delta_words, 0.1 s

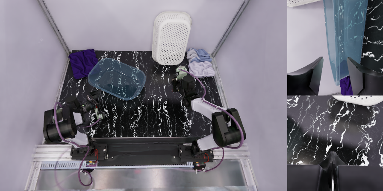R 220 834 551, -26 39 88, 96 0 29, 0. L -236 863 469, 74 19 65, -10 98 -17, 49. Camera 958, 3 88 47, 100 -4 0

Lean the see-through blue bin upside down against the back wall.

R tipaway 0 L right 2 up 4 near 3 cw 1 tipright 2 close 1
